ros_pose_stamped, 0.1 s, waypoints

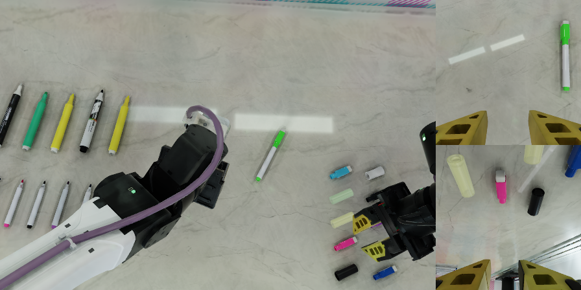R 250 -221 97, -22 46 -86, -91 -42 0, 21. L 366 31 94, 57 -24 -79, -36 -93 2, 31. Camera 149 3 755, 35 1 -94, 4 -100 0
right_pose: {position: {x: 0.2505, y: -0.2215, z: 0.0974}, orientation: {x: -0.814, y: 0.518, z: 0.221, w: 0.140}}
right_gripper: {position: 0.0208}
left_pose: {position: {x: 0.3659, y: 0.0313, z: 0.0944}, orientation: {x: 0.931, y: -0.168, z: 0.316, w: 0.069}}
left_gripper: {position: 0.0313}

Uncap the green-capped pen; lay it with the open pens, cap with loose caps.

right_pose: {position: {x: 0.2500, y: -0.2204, z: 0.0983}, orientation: {x: -0.816, y: 0.517, z: 0.220, w: 0.137}}
right_gripper: {position: 0.0206}
left_pose: {position: {x: 0.3696, y: -0.0063, z: 0.0881}, orientation: {x: 0.934, y: -0.178, z: 0.305, w: 0.055}}
left_gripper: {position: 0.0316}
